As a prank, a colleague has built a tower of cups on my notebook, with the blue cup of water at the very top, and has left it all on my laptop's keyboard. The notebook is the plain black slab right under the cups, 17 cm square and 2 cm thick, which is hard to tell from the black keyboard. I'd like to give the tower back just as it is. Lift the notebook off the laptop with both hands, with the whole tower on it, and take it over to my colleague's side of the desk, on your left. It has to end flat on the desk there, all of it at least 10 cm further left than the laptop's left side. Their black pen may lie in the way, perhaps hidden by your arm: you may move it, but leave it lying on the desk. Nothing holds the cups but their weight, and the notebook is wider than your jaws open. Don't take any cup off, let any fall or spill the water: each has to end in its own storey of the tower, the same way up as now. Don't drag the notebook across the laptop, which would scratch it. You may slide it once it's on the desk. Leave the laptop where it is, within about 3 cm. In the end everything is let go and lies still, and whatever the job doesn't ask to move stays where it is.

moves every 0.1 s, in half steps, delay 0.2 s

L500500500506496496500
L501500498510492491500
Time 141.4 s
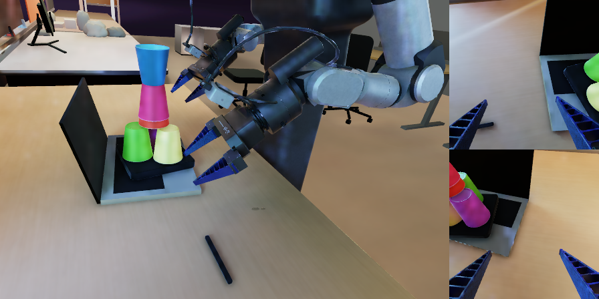C527 R469568478433559454443499582103e568503544 L492569368422559476470499595104e604525408

L498492495516486488500e472516468
L498492495521482483500e461518450
L495490496521484481500
L495492496523484482500
L494490493522482484500e444514445
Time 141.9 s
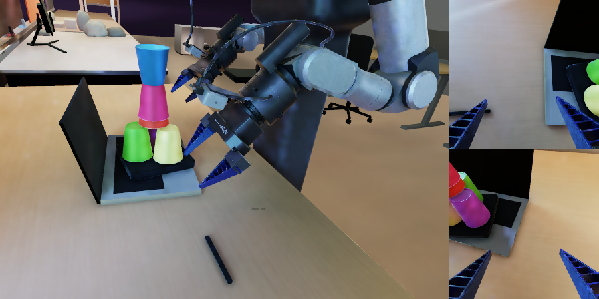C527 R469568478433559454443499582103e568503544 L493570368436573479457488590104e597529402

L495494496523480482500e447506433
L498496495521482481500
L495496496521482483500
L496498498522478484500e444496453
L496500500523478482500e450490445
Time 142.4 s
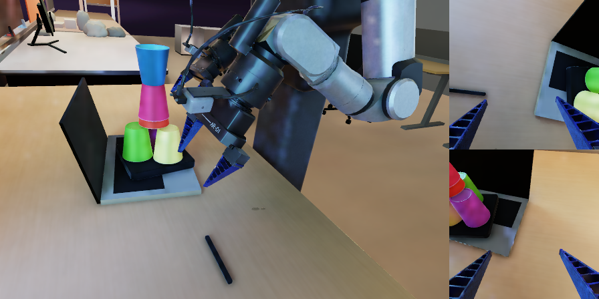C527 R469568478433559454443499582103e567504545 L493569367453587486439479577104e582531391

R493502495498494499495 L499502497521480481500
R490506489498490499495 L495500502522476484500
R477508483498482499485 L494502504522474486500e459488469
R474512475495476498488e405508561 L493502506522474486500e473478447
R467512477496474500483 L498506504518476484500
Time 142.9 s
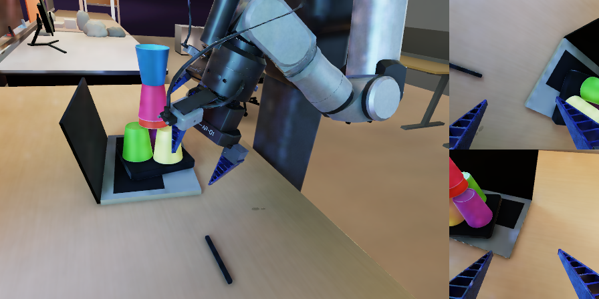C527 R468569475438559448437502578094e559504550 L492569369468595498421474555104e569529382

R469514476496474500488 L497506507517474486500
R472514474495474498482 L495508511517472486500
R472514474496474498488 L493510510516472488500
R472514474496474500483 L492510514516472489500
R473514473495474498488 L493510516516470489500e484490486
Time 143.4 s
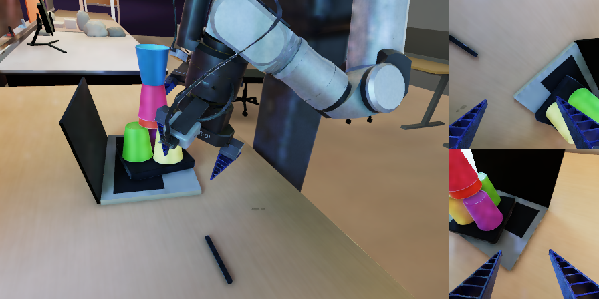C527 R460572468453556432421507560066e531502561 L491571371480598508407478528104e563525373

R474518475496474498483 L491512520514468489500e487492490
R472518474497474501488 L490514517511468490500
R474520475496474498483 L488514523510468491500
R474520475496474498488 L488516523510466493500
R474522475498474499482 L487516525510466493500e498496495
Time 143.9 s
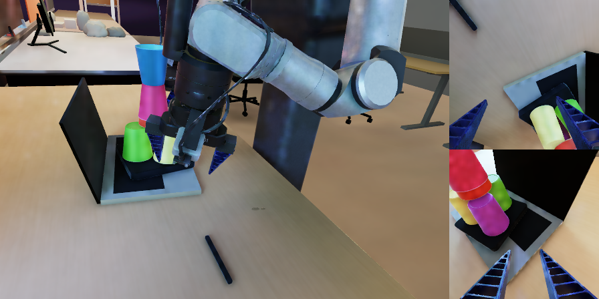C527 R454575460471552420409512540040e498493560 L489574376485598515401486497104e559524372

R472524474498472499488 L486518527510464493500e499494488
R474526471497470501483 L488522527508468492500
R478528466497472501488 L483524534509468491500
R483536460497476501488 L477532542509466491500e485504513
R486538457497478501493 L474534543510468493500e489500506
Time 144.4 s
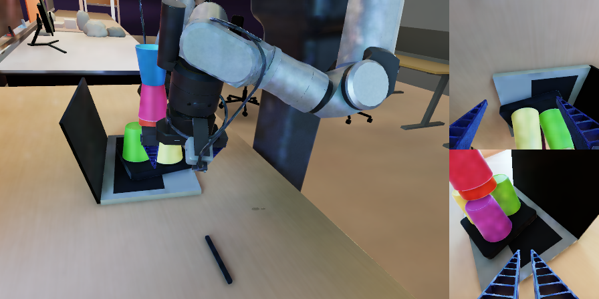C527 R449581452493548413403515517012e473486543 L485579383487597518407495464104e557525375

R494526473500486500500 L488524527504482495500
R498518486501496503496 L488520523501494498500
R506518487e509524495 L484520526500498500500e492494494
R509518484 L487520525503496499500e492492488
R503512488 L490518513
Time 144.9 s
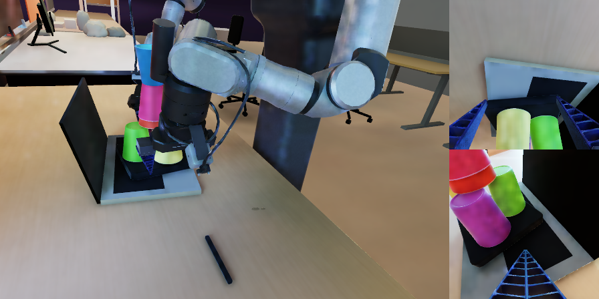C527 R448587444502547412401515506000e468491531 L480586392487597521414499449104e555526378

R505510489500498500500 L493514512
R504508491 L493510512
R502506495 L493508510e496494489
R502506495 L493508510500498500500e495492487
R504506495 L496508505
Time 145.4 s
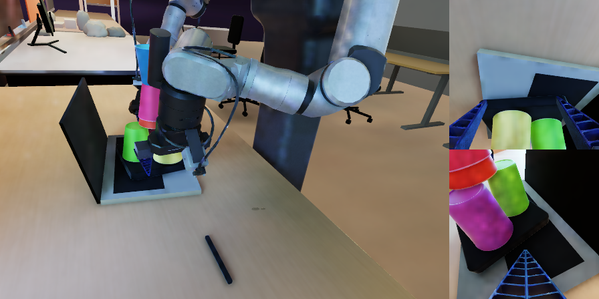C527 R449589442502547412401515506000e469495529 L478589396487597521415500448104e553525377

R504506495 L495508507
R502508496 L492506508
R500504496 L495504507
hold
hold
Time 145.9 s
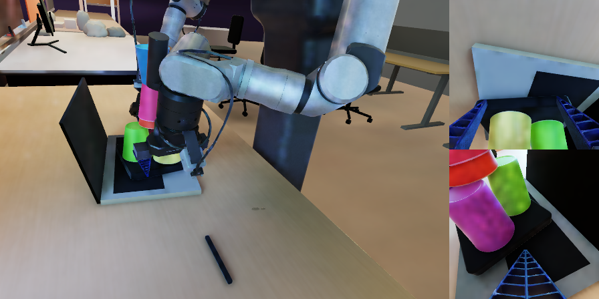C527 R450591441503547412401515505000e469496528 L477591397487597521415500448104e552524377

hold
R502506495 L495506507
R509512491 L492512514
R509512489 L492510518
R507508490 L490508517
R504504491 L490504513
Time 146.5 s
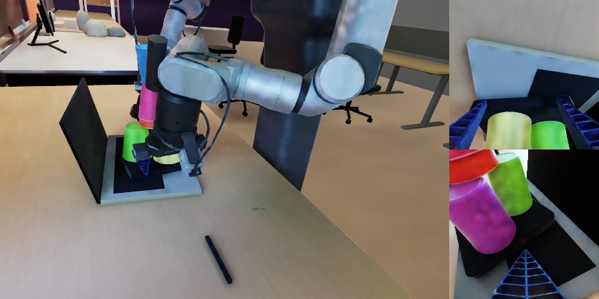C527 R452592439502547412401515505000e470497528 L476592399487597521415500448104e551524378

R502502495 L494502508e492494492
R505500493 L495498511e494492489
R506498492 L495496511
R511496490496498498500 L494494515504500502500
R515494487495498498500 L492492518
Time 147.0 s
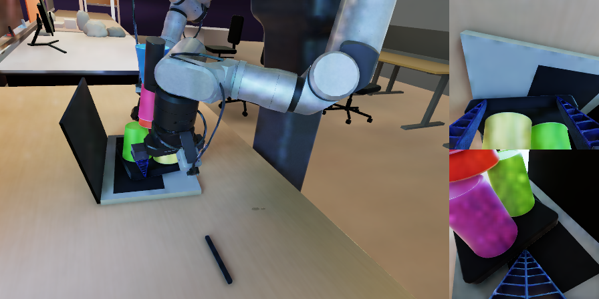C527 R452593438502548412401515506000e470498527 L475593400488597520415500447104e550524377

R516492483495496496500 L488492521505502504500
R520490480495496496500 L487490525507502505500
R520490480495494498500 L487490525507502505500
R522488479495496498500 L487490525507502505500
R520486478495496498500 L484488526507502505500e494494493
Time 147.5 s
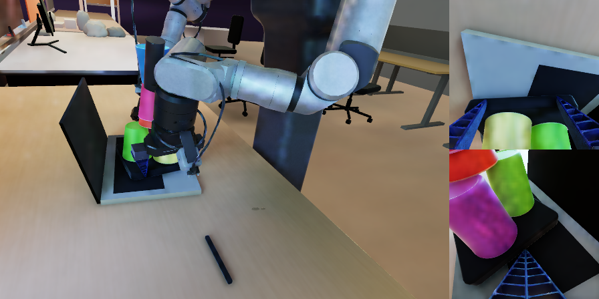C527 R452593438502547412401516506000e470499527 L475593401488597520415500447104e549524377

R521484477495496498500 L484488526507502505500e495494491
R521482477493496497500 L484484526507502505500
R521480477493494497500 L484482526506502507500
R521476477493494497500 L485480524506502507500
R522474475493494497500 L485480524507502505500
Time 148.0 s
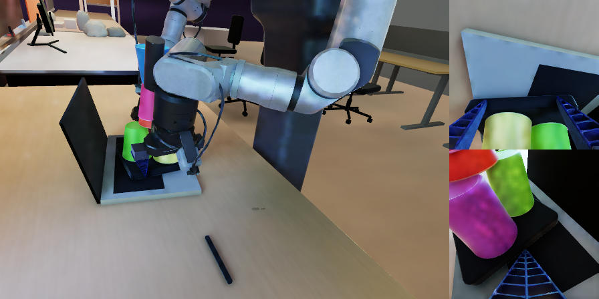C527 R452593438502548412401515507000e470498527 L475593401488597520415500447104e549523376

R525476474493496497500 L488482523507502505500
R522480475493496497500e503504503 L486482522507502505500
R522480475493494497500 L486482522507502505500
R522482475493494497500 L485484524507502505500
R521482477493496497500 L485484524507502505500
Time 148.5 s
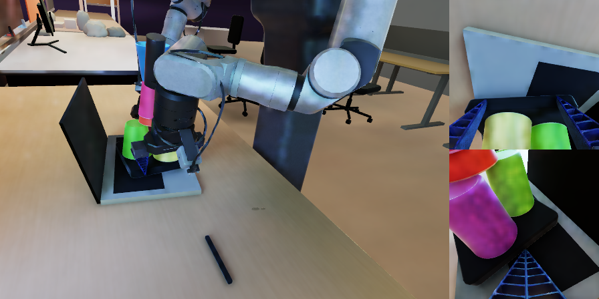C527 R452592438502548412401515506000e470497528 L475592401488597520415500447104e549523376

R522484475493496497500 L485484524507502505500
R522484475493496497500 L485484524507502505500
R520484474493494497500 L486486522506502507500
R520482474493494497500 L486486522504502506500
R522482475492494499500 L486486522505502504500
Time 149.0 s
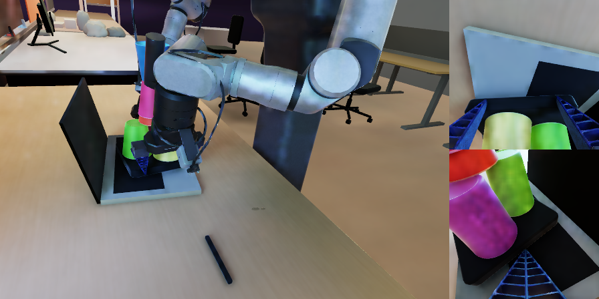C527 R452592438502548412401515506000e470497529 L475592401488597520415500447104e549523376

R522484475492496499500 L486486522505504504500
R522484475493496497500 L486488522507502505500
R524484476493496497500 L488488523507502505500
R522482475493494497500 L488488523507502505500
R522482475493494497500 L488488523507502505500
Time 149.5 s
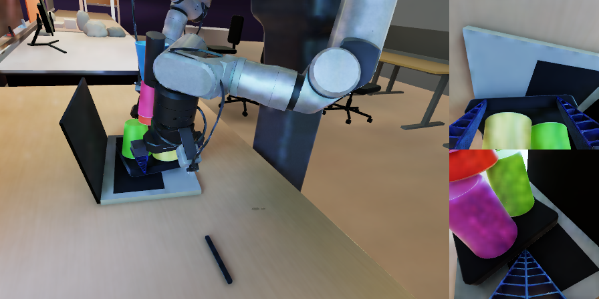C527 R452592438501548412401515506000e470498529 L475591401487597520415500447104e549523375

R522482475493494497500 L486488522507502505500
R522482475493494497500 L488488523507502505500
R525480474493494497500 L488486523507502505500
R528478471491494496500 L489484519507502505500
R530476467491494496500 L493482516507502505500
R537476462493494497500 L497480512507504505500
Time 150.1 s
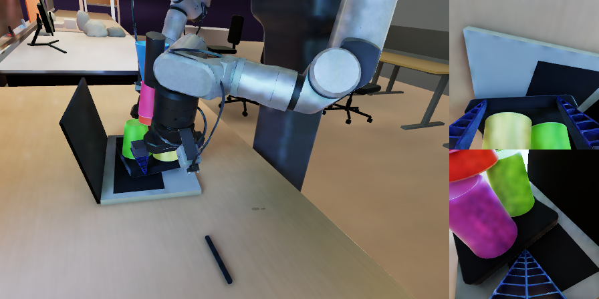C527 R452591438502548412401515506000e470497529 L475591401488597520415500447104e550523375

R542474459493494497500 L500480509507504505500
R546474455491494496500 L507482503506504507500
R550476452491494496500 L511484500506504507500
R556478448491494496500 L517486497507504505500
R557478444491492496500 L518488493505504504500
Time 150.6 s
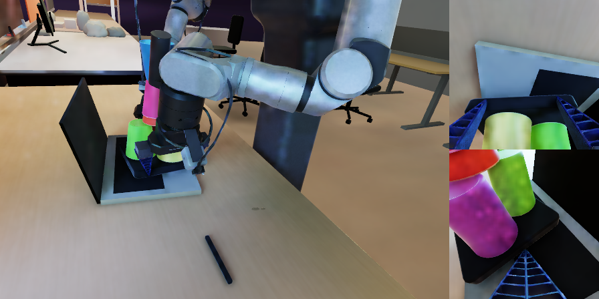C527 R457590434503548412401515505000e470498529 L479590397487597521414500448104e554523372

R560478443491492496500 L522490490505504504500
R560478443493494497500 L521488492507504505500
R560478443493494497500 L522488490507504505500
R558476443491492496500 L520488489507504505500
R557476444491494496500 L519490491505504504500
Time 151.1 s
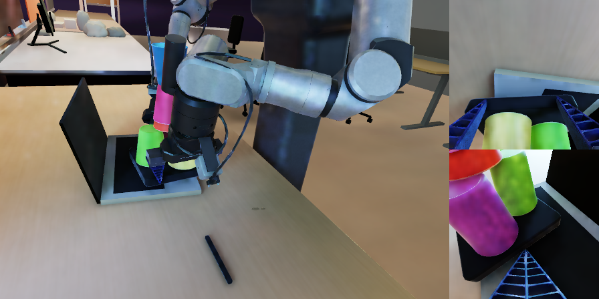C527 R466590426505548412401515503000e472501528 L488590389488597521413500450104e562522368

R557476446492494499500 L519490491505504504500
R559476445491494496500 L519490491507504505500
R557476444491494496500 L520490489507504505500
R557476446493494497500 L520490489507504505500
R557474446493494497500 L519490491505504504500
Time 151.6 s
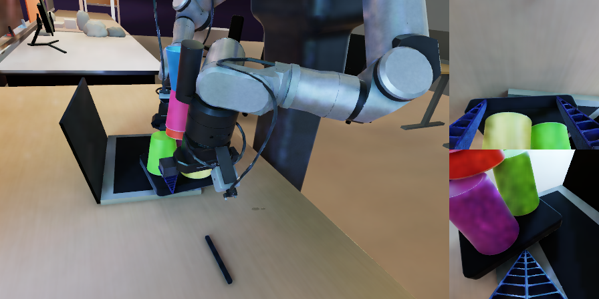C527 R475590419507548412401515501000e475505526 L496590380489597521412501452104e570520364

R557474446490494498500 L520490489505504504500
R558476447490494498500 L522490490507504505500
R556474448491494496500 L522492490507504505500
R556472448491494496500 L520492489505504504500
R554474447492494499500 L520492489505502504500
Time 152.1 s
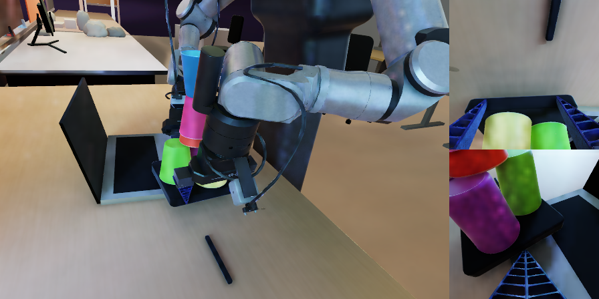C527 R485590411509548412401516498000e479511523 L505590372489597522411501454104e578517361

R556476448492494499500 L522492490507504505500
R556474448493494497500 L520492489507504505500
R555472450493494497500 L522492490505502504500
R554470447490494498500 L523494488505502504500e524496504
R556472448491494496500 L521494487505504504500e523496503
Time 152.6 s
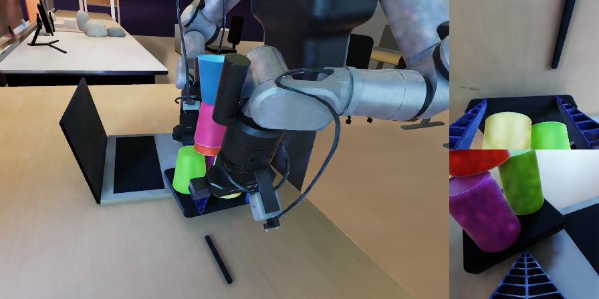C527 R494590403511548413401515496000e483516519 L514590364490597522410500455104e585513358

R552476451493496497500 L521494492507502503500
R552476451492496499500 L521494492507502503500
R555474450493496497500 L522494490507502505500
R553474449493494497500 L520494489507502505500
R553474449492494499500 L520496489505502502500
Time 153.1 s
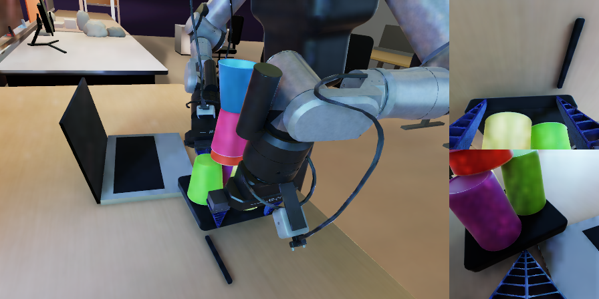C527 R503590395513548413401515494000e488521514 L522590356490597522409500458104e591511358

R554474452492494499500 L522496490505504502500
R554474452491496496500 L522494490507504503500
R552474451493496497500 L522494490507502503500
R551474453493496497500 L522496490507502505500
R552472451493496497500 L523496488505502504500
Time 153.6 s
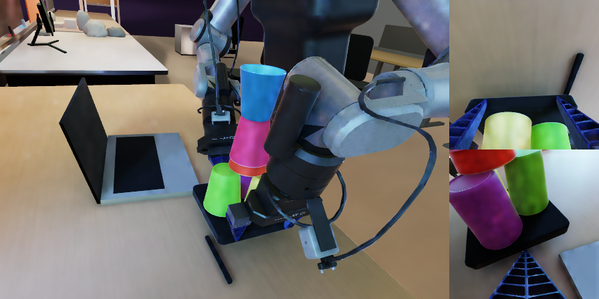C527 R513590387515548413402515492000e493524507 L531590348491597522408500460104e595507356

R552474451493496497500 L523496488505500502500
R550472452492494499500 L521496487507502503500
R551474453492494499500 L520498489507502503500
R551478453492496499500 L522500490505502502500
R552480455493496497500 L523502493505502502500
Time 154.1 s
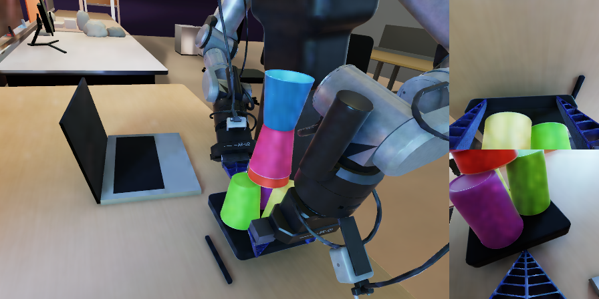C527 R522589379517547413402515489000e499527500 L539590340491597522408500462104e598504355

R550482456495496498500 L520504494507502503500
R545484458495496498500 L515506496507502503500
R540484463493496497500 L513508499507500503500
R533486469492496499500 L505508502507500503500
R531486470492496499500 L502508505505500502500
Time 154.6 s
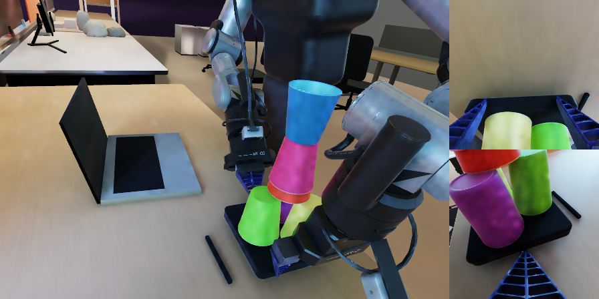C527 R530592373518548414402516488000e505528493 L547592333491597522407500463104e599503355

R524488476493496497500 L498510510
R521488481493496497500 L494512513505502504500
R517488481494498499500 L491512516505502504500
R516488483494498499500 L490510517
R515486485495498498500 L490508517
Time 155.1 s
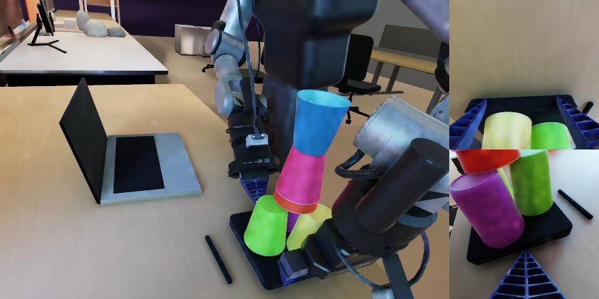C527 R532595371519548414402515487000e507528489 L549595331491597522407500463104e599503355

R515486487495498498500 L490506517
R515484485495498498500 L493504516
R515486487495498498500 L492504518
R511490490 L494502515
R509492495498498499500 L495502511504500500500
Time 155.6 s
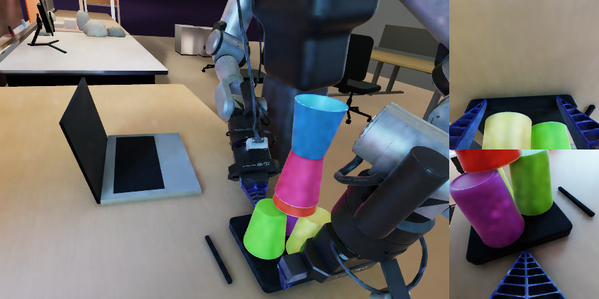C527 R532596371519547414402516487000e507528489 L549596331491597522407500463104e598504355

R506496496 L496502509503500499500
R504498500 L498500505
R503498499500500500500 L498500505
R501500503 L500500500500500500500
R499498506 L502498496
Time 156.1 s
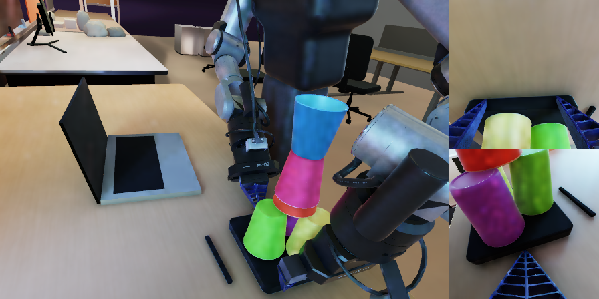C527 R532596371519547414402516487000e507528489 L549597331491597523407500463104e598504355

R499500508 L502498495
R498500505 L502500495
hold
hold
hold
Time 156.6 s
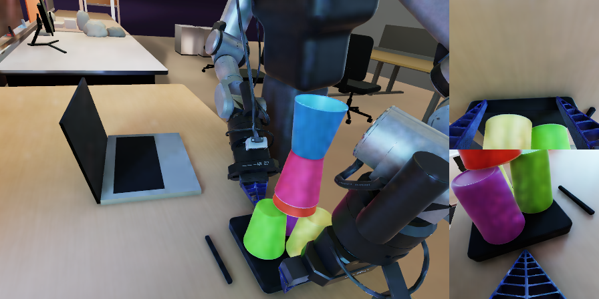C527 R532596372519547414402516487000e507528491 L549597330491597523407500463104e597503354

hold
R495496515 L504492486
R494490528 L509484474
R486470542500500500540 L517466457
R483448547498500499540 L520450450
R485434539498500499540 L516438454
R492428527498500499540 L513434466
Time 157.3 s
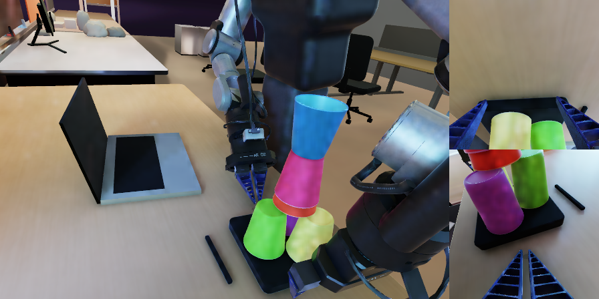C527 R529591381519548414402515487030e503528499 L552590323492597523407500464104e597500352

R496440514498500499540 L509450480
R498460510498500499540 L506466487
R498480504498500499528 L503484497
R498492499500500500514 L501494498
hold
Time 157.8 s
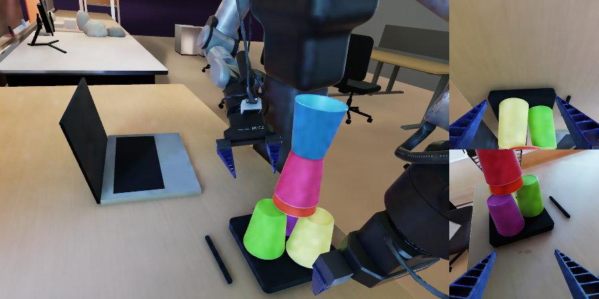C527 R528579385519547414402515487100e499527507 L554579317491597522407500463104e598494349

hold
hold
hold
hold
hold
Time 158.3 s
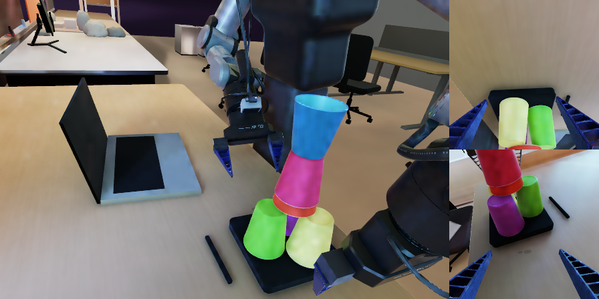C527 R528579385519547414402515487103e499527507 L554579318491597522407500463104e598494349

hold
hold
hold
hold
hold
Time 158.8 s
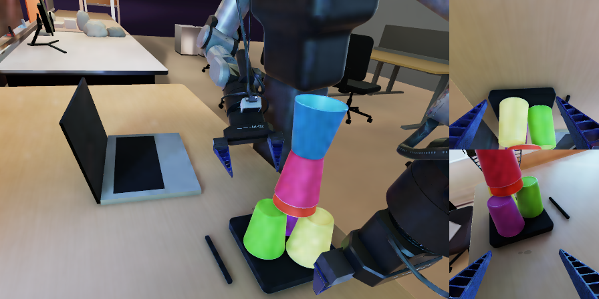C527 R528579385519547414402515487103e499527507 L554579318491597523407500463104e598494349

hold
hold
hold
hold
hold
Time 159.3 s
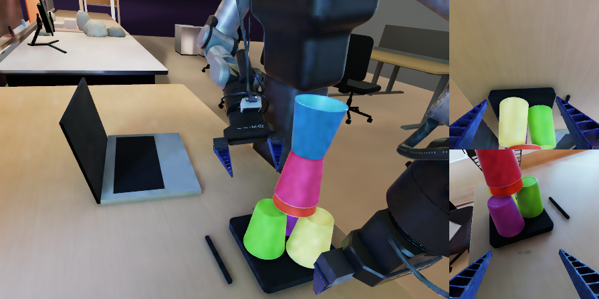C527 R528579385519547414402515487103e499527507 L554579318491597523407500463104e598494349

done
